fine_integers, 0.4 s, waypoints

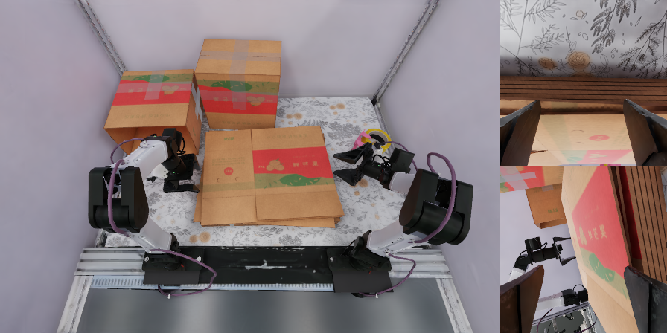R 314 -270 111, 64 70 -32, -22 -23 -95, 86. L 279 256 59, 1 -7 -100, 100 5 1, 86. Camera -113 29 855, 49 2 -87, 0 -100 -2
31405,-27038,11120,-17926,7018,-4949,8611,27881,25619,5938,21222,22370,-701,8643

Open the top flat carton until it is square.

31932,-29912,11280,-17698,7697,-5561,8720,27776,27994,6829,21314,22320,-745,8720
